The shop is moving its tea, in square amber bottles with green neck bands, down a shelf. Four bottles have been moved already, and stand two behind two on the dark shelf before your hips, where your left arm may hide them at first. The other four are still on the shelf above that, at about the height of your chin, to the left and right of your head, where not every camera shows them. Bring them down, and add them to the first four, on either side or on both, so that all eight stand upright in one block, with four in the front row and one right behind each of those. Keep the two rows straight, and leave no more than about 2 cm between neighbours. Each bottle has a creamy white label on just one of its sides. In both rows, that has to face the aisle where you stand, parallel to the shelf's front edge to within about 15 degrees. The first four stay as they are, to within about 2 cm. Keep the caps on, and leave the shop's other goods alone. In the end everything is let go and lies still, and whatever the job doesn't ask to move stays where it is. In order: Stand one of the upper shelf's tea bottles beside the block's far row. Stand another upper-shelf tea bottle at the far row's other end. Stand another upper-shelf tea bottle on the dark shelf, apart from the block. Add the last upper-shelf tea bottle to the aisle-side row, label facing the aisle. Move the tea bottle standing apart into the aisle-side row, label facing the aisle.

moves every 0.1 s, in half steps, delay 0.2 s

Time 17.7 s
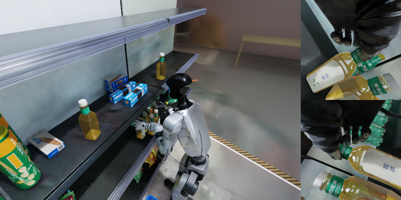C535 R504694506401504485515515402023e545691442 L477695457507557582400507504023e517681388

hold
hold
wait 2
R494500498498500496490 L499502509
R488500497496500495490 L500502519
R488502497496498495490 L499504516
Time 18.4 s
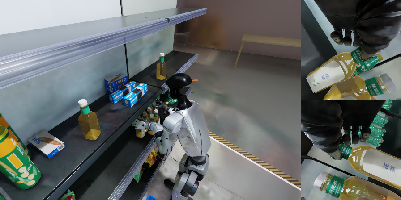C535 R504694506401503486515515402023e545691442 L476694458507556582400506505023e516681388

R489506498 L499508513
R491508499498500496490 L498510511
R489510498 L500510514
R491512499 L499512509
R494514498 L500514504
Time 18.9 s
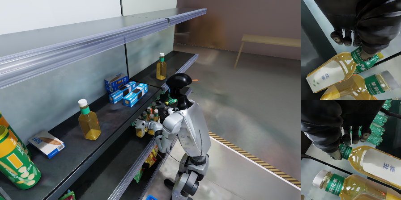C535 R503695506401506486515513402023e545691442 L476695461507556582400505505023e516681391

R494514498 L499516502
R496508500 L501510503
R497506501 L501504503
R498504499498498499532 L502502501501500498532
R498504499498498499532 L500502500501500498532
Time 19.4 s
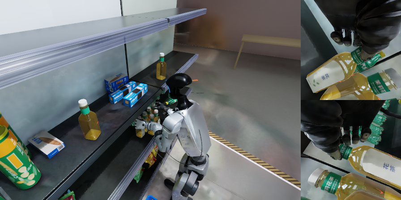C535 R502697506401506486515512402023e545691442 L476697462506556582400505505023e516681392

R498502499498498499523 L502504501499500497523
R501516498493498496500 L503520495494500494500
R501518498493498496500 L502520494492500495500
R501514498495500497500 L503516495496500495500
R501512498 L500512496
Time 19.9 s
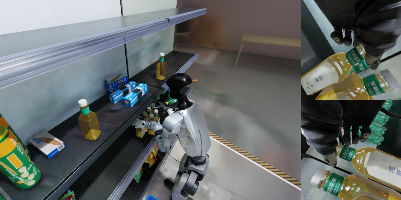C535 R501695506401505485515515402049e545691442 L476696463506554584400503505048e516681392

R503508499 L502508497
R503504499
hold
hold
hold
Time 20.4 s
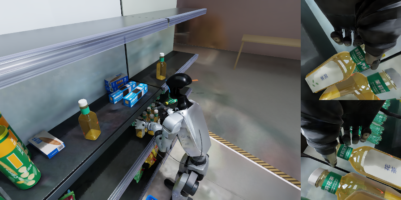C535 R502697506401506485515513402049e545691442 L476697462507555583400505505048e516681392

hold
R513496501 L500492486
R527490503499500497500 L498484470
R541482507 L497476453
R549474509500504500500 L496474443
R555464518502508501500 L491476433506498499500
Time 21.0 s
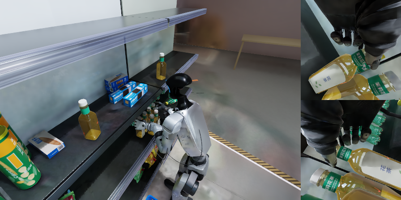C535 R504696506401507485516512402049e546691442 L476696459507555583400506504048e517681388

R558454525504512500500 L488480429507496497500
R559448530504516500515 L486482432507496497515
R561442531504518500515 L486480437508496498515
R548452525504514500508 L488484452507498500508
R549452527504514500500 L488486452506496499500
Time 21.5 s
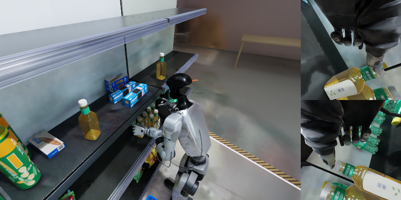C535 R516688510401509492509513401059e547692443 L474694443506554584400508502058e519679375

R551452528506516502500 L488486448506496499500
R546454524505516503500 L489488450
R548454521505516503500 L489486450504496500500
R554448523505518503500e511504528 L489484446504494500500
R551454520503516502500 L490486449503494499500
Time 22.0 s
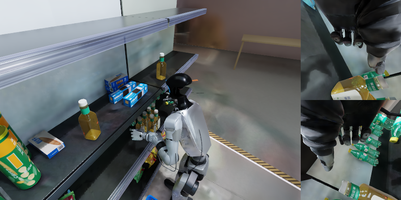C535 R526679516400509504498516401062e546692447 L472692432505551586400510500062e523675366

R551452516505516503500 L490482449504494500500
R553450514505516503500 L489482443503494499500
R553454514505516503500 L490482449
R555456514505518503500 L490478449503496502500
R558454513504520505500 L490474444503494502500
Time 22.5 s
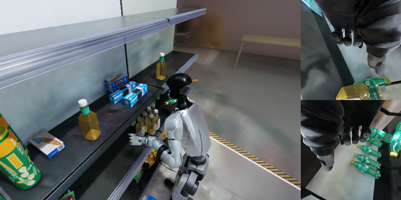C535 R536669519401507515487520403062e548692453 L471691422503550587401512497062e527671360

R553458510504518505500 L491478447503494502500
R554456508504518505500 L492472450502494504500
R560454507506518506500 L491470447502494504500
R557454508506518506500 L492470450501494503500
R553456505506516506500 L493466451502494504500
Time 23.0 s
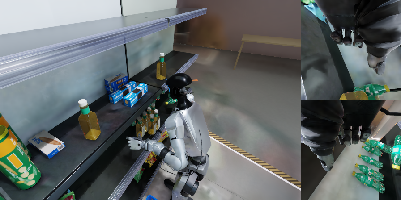C535 R548658522404503529473524407063e550690461 L470686410499548588401512493062e531665354

R556450505507516507500 L494464446502494504500
R552452504507514507500 L494466449500494504500
R539452506506510509500 L495456440501492506500
R531446508506508509500 L497448430498490506500
R512430515507502507500 L498436413500486507500e536432480
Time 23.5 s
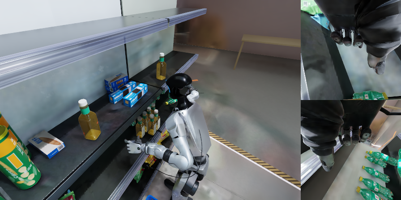C535 R560646523408496540461528412063e554686471 L470680400495546589401511489062e537657350

R493422522508494505500 L499428412499486509500
R470414526507486504500 L501420408497484508500
R453412525504480500500 L502414404496482510500
R438412523502474497500 L502404400496478510500
R432414521500470496500 L504398396494476510500
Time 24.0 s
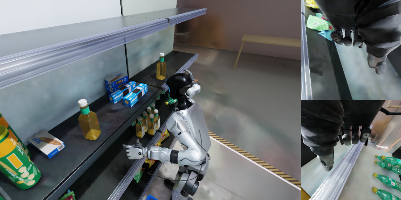C535 R560628526408487538460534415063e556676482 L471668382485547587403509479062e545643347

R423422517495464492500 L501388397491474511500
R420424514494464491500 L496382401491474511500
R429442507492466490500 L488388421490478512500
R440460505492470490500 L481398441491482511500
R451470502492474490500 L479404454491486511500
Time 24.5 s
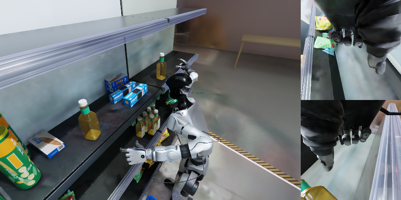C535 R547608528402487516481536409063e557660491 L472648362469549582407504463062e553628350

R464478501494480491500 L484428462493486507500
R471480501493480493500 L478428467493486507500
R472478496493478493500 L472422470492486509500
R470472495493476493500 L466410471491486511500
R476482497493482493500 L475424472492486509500
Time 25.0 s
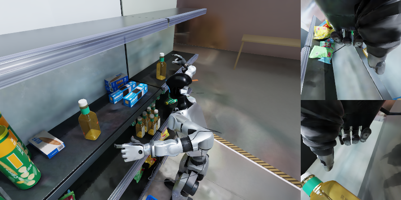C535 R539601528400492500497534406063e557651492 L469634356462549578410499457062e552620352

R477486495494482491500e514472500 L471422479492486509500
R479484492494480491500 L466418483494484510500
R478478486493476493500 L459408486494484510500
R480486490492482495500 L471422486495486511500
R482490491493482493500 L470418491494486513500
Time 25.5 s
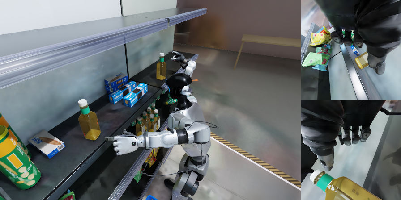C535 R534594525401496484514531406063e559642492 L461619354455551573413494451062e546611353

R487486487493480493500 L467414493496486514500
R487480483493476493500 L459404498496484514500
R485488486494482491500 L470418495497486512500
R485492486494482491500 L472416499498486515500
R488492485493482493500 L473418502498486515500
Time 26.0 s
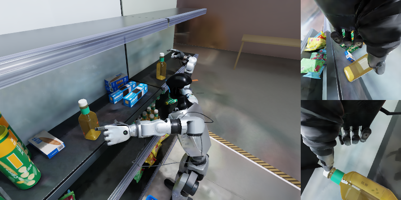C535 R532589521404499471528527408063e560634491 L454606354448551569417489445062e539603355

R491490485494482494500 L471420505498488515500e469488504
R491492487494486494500 L477426502499490513500e472496499
R493496493496490495500 L485438498499490513500
R494496494495492497500 L490446494495488511500
R494496494497492498500e512492496 L492452497496490510500
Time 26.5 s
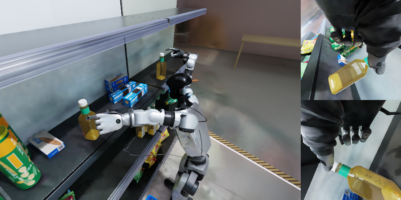C535 R530586518408501460539523411063e561629489 L447595357442548566421485441062e532600356

R495496492497492498500e514492497 L493456496499492509500
R495498492497492498500 L495458497501494510500e485506493
R494496491497492498500 L495460497501494510500e485510490
R499496494497494501500 L496462495497492508500
R498494492497492501500 L498460492497490508500
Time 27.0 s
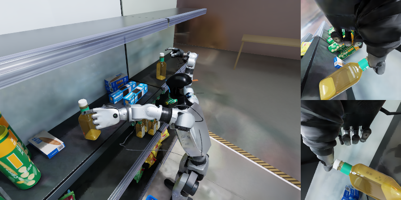C535 R530586517410503457543521412063e562627489 L444591358440547564422483439062e529599357

R497496493497494501500 L500464493497492508500
R499496494 L501470491499494509500
R497498498 L503476492500494507500e496504495
L504478490500496507500e496506495
L505478489498494506500
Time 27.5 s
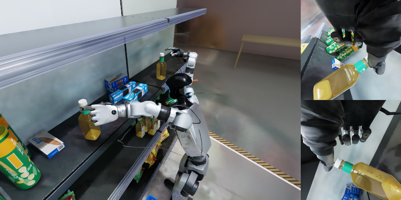C535 R530585516411503455545519413063e563626488 L443588359438547563424482438062e527599357

L505478489498494506500
L503482495
L503488495
L502494497
hold
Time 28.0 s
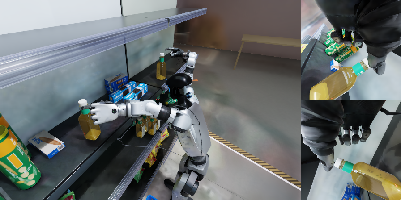C535 R529585516411503454546519413063e562626488 L443586358435545561425480436062e527600356

hold
hold
R487508494503496499500 L490506505495498497500
R475514491503492499500 L479514510489498491500
R469516485502490501500 L472518515487498487500
R470512484501490503500 L470518517487498487500
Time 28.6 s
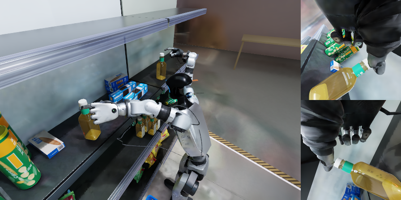C535 R528586516412503453546519413063e562626488 L443586358435547560426480436062e526599357

R471510482501490503500 L470514517488498490500
R473508483501492503500 L470512517489498491500
R476508482499494502500 L472510518493498493500
R476508482499496502500 L475508517496498495500
R477506483 L478506517497498498500
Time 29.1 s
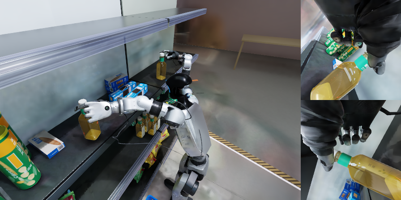C535 R521589513415504448552519417063e558631490 L436590362440559553425481437062e520597361

R479504484e498512503 L479502515
R489502491499498502460e505508503 L487498509499500502460
R494504494500498500460 L496496502499500502460
R497504498498498499460 L501496498500500500460
R502502501498500499475 L501498498500500500475
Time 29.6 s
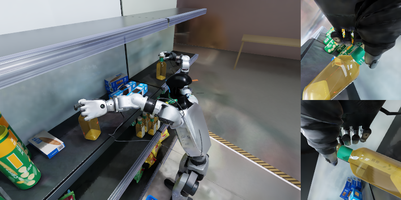C535 R516590510416503446553520418036e556633490 L431592366441562552425481437035e515596363

R502504504498500499478 L499498497500498500478
R502504504500500500479 L499498497500498500479
R501502503500500500479 L499498497500498500479
R501490503 L502486497
R503478502 L502472497
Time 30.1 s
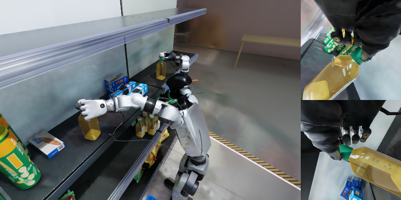C535 R516590509416503445554520418024e557632490 L431592366441562552425481437023e515596364

R507466497 L508462495
R511456493 L512448496501500506490
R507468493 L513452499501502510490
R503482495 L510458499499502513490
R500492496 L507470500498502511490
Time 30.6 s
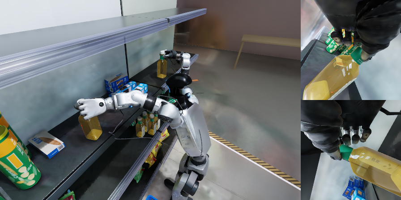C535 R517586509417503445555518418024e557628489 L431591365444565552424486436023e514595365

R502490494 L504474500498500511490
R502488494 L504474500498500511490
R503488492 L504474500498500511490
R506488494 L503480502499502509490
R505492496 L503484502
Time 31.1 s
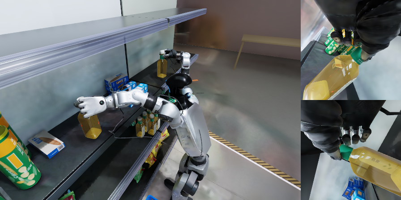C535 R517586510416503445554518418024e557627488 L432588364442564551425484436023e514595366

R504494498 L503492499
hold
hold
hold
hold
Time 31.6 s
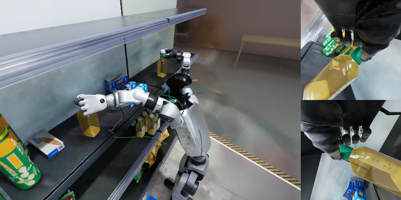C535 R517584509416503446554519418024e557626488 L433585365441562552425481437023e515595365

R511496509500510500490 L521494492498506499490
R522494518500518500490 L540484485498514499490
R538494533498530499490 L558484480499520497490
R547496546497538498490 L562494477500522496490
R555498551497544498490 L566504478499524494490
R557500552497546498490 L565510480497524493490
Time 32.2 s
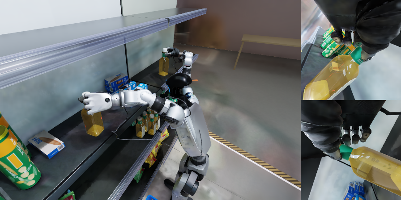C535 R522582512411502455544521413024e559625488 L441581362444560557421479443023e521595362

R558502551497548498490 L565520484497526493490
R558500546498548496490 L563526490497528493490
R559502545498548496490 L561536494497530493490
R560504543498548496490 L555546499496532491490
R560508543498550496490 L551556506498532492490
